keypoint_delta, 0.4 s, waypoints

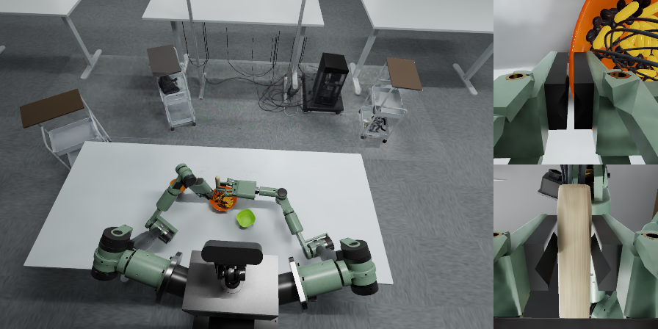R -122 1204 660, -99 4 13, -13 -1 -99, 21. L -185 1330 661, 29 96 5, 96 -29 -5, 3. Camera 1391, 2 83 55, 100 -2 0

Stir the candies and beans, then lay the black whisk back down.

R530495519498501479503501521 L500500500496501500504499500
